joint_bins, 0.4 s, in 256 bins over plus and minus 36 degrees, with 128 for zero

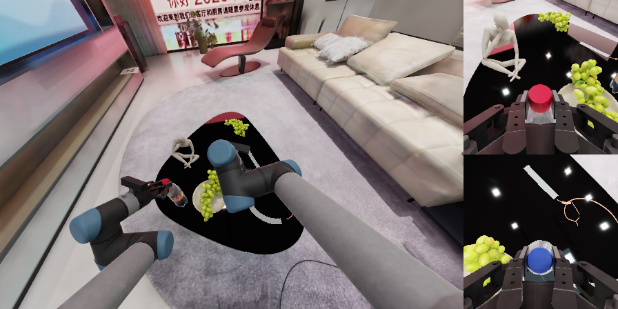R joints -172 -77 104 -138 -105 35, 606 -96 222, 37 -21 -91, -50 -87 0, 29. L joints -186 -75 126 -194 -109 14, 605 235 225, 71 -41 -57, -50 -87 0, 28. Camera 232 -45 781, 65 -5 -76, -16 -98 -8

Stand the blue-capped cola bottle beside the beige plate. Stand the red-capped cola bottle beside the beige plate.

127 128 128 129 130 128 164 127 128 128 128 128 128 164
